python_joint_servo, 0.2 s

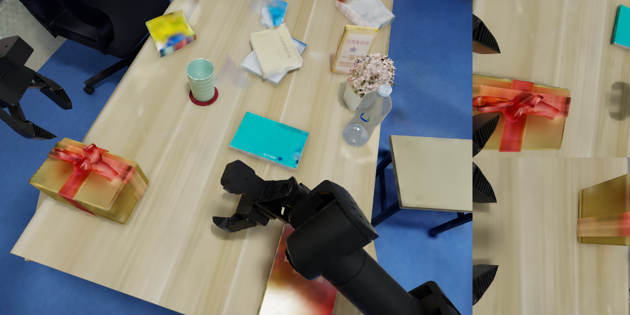R joints -39 -18 56 -115 -2 66 53, 370 127 70, 0 67 -74, 100 -1 0, 71. L joints -49 91 -44 -88 23 5 -88, 390 491 216, 6 -40 -92, -99 -13 -1, 71. Camera 160 24 750, 44 14 -89, 31 -95 0
right.servo_j([-0.687, -0.306, 0.984, -2.008, -0.031, 1.157, 0.925])
right.gripper.move(0.071)
left.servo_j([-0.858, 1.587, -0.760, -1.540, 0.406, 0.081, -1.539])
left.gripper.move(0.071)

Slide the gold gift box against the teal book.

right.servo_j([-0.691, -0.304, 0.986, -2.008, -0.031, 1.160, 0.926])
left.servo_j([-0.828, 1.641, -0.807, -1.383, 0.444, -0.142, -1.562])
